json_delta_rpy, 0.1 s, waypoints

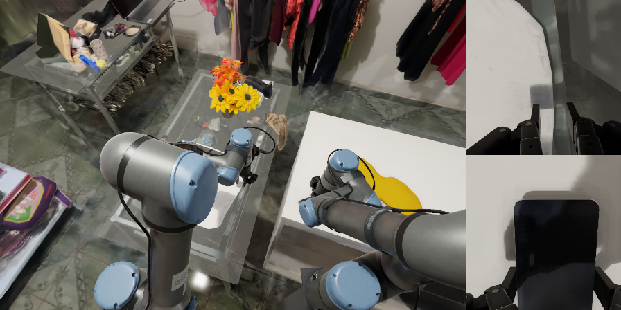R 322 -329 78, 0 0 -100, -93 -36 0, 72. L 435 -27 42, -1 0 -100, -40 -92 1, 29. Camera -95 -11 1031, 56 2 -83, 1 -100 -2

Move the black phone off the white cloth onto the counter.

{"right": {"position": {"x": 0.1, "y": 0.0, "z": -3.1}, "rotation": {"roll": 0.3, "pitch": -0.2, "yaw": 0.5}, "grip": 0.36}, "left": {"position": {"x": -1.0, "y": 0.7, "z": 0.6}, "grip": 0.32}}
